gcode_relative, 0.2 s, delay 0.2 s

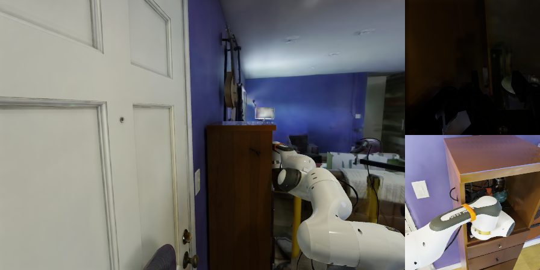R 571 553 -266, -58 81 -4, 81 57 -11, 45. Camera -625 97 100, 87 48 -13, 48 -88 -3

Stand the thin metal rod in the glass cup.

G91 G1 X0.5 Y-0.4 Z-0.2 A-0.2 B0.1 C0.4 S22.2
